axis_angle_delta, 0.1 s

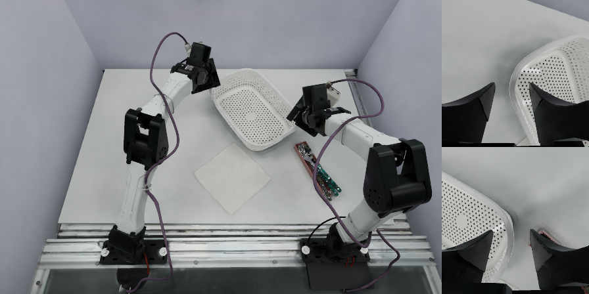R 423 -249 96, 65 -17 -74, -51 -82 -26, 62. L 586 86 114, 70 -11 -71, 13 -95 28, 58. Camera -114 43 856, 50 -1 -87, -1 -100 0

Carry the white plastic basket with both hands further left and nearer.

right position: 0.3 0.5 -1.8; rotation: -0.02 0.04 1.00 0.4; gripper: 6.2
left position: 0.0 -0.6 -3.5; rotation: 0.39 0.92 -0.06 1.9; gripper: 5.8
